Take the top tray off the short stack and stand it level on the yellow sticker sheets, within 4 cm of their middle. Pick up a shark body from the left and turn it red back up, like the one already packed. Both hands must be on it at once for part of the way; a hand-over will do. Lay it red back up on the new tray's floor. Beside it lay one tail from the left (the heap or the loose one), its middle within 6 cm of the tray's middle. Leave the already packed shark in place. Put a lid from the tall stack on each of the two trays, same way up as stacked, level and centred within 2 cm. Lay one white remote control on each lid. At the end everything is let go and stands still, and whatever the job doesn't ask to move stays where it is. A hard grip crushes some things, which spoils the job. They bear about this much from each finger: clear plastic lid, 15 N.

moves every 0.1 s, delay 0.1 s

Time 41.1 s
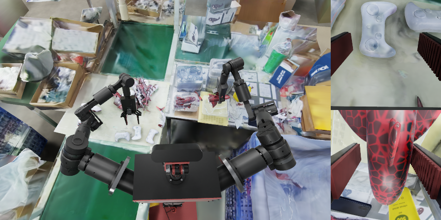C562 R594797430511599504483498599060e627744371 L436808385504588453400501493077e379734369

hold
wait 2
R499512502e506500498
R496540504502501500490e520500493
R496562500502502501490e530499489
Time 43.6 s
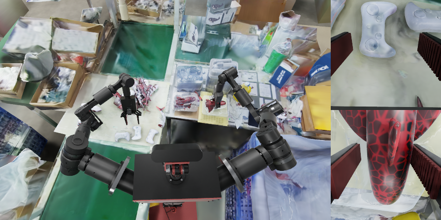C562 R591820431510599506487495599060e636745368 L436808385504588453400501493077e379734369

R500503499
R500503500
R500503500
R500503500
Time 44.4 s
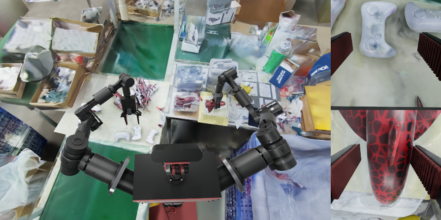C562 R591822431510599506487495599060e635745367 L436808385504588453400501493077e379734369

R500500500
R500500500
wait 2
R500501499500500500516
R500501500500500500516
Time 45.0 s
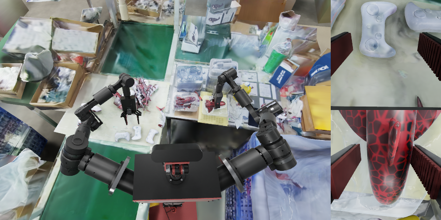C562 R591822431510599507487495599061e635745367 L436808385504588453400501493077e379734369

R500500500500500500513
hold
hold
hold
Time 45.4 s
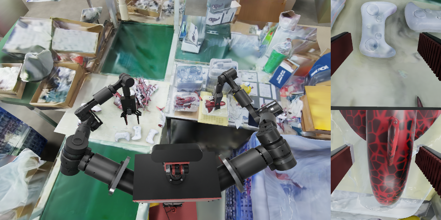C562 R591822431510599506487495599073e636745368 L436808385504588453400501493077e379734369

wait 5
R500486500
R500473500
R500460501
R499451502
R490460505497494500500
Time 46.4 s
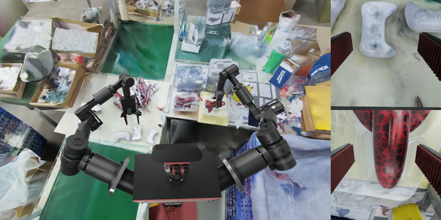C562 R592808430510599505487496599073e634740372 L436808385504588453400501493077e379734369

R482471508494489500500
R478478509492487500500
R476479509492486500500
R477482508493489500500
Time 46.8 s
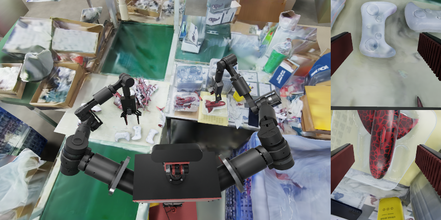C562 R584798433510599497468506595073e626732379 L436808385504588453400501493077e379734369

R480485507494491500500
R489491504497495500500
R496497502
R500500500
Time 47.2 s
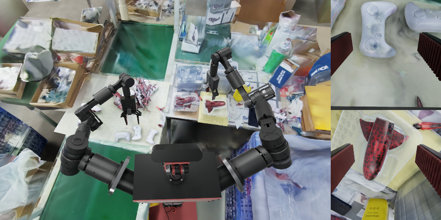C562 R578793435511599493460511591073e618725384 L436808385504588453400501493077e379734369

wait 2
R492501500500497500500e495499501
R470505499500488502500e486498502
R440508497501476506500e476496503
R414509493502466508500e466493503
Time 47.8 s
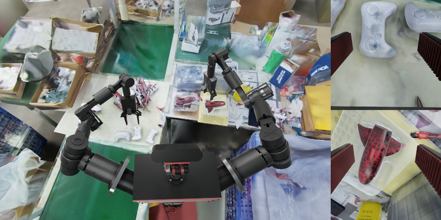C562 R567796434509599495444509583073e612724384 L436808385504588453400501493077e379734369

R398508486503459508500e458489503
R389506478505455508500e453485501
R391504471506455507500e453483499
R397502466507456506500e453481497
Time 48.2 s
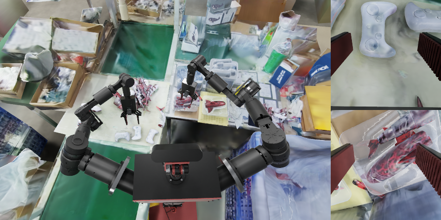C562 R524799425498600503405497532073e596719384 L436808385504588453400501493077e379734369

R410500466507460505500e458480495
R427500468507466503500e464481494
R447499475506474502500e472485494
R469499485504485501500e484491496
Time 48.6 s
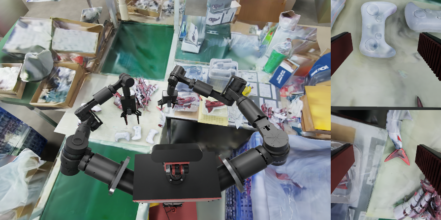C562 R493799411489599509402491480073e582713382 L436808385504588453400501493077e379734369

R488499494502495500500e493496498
R498500498
hold
hold
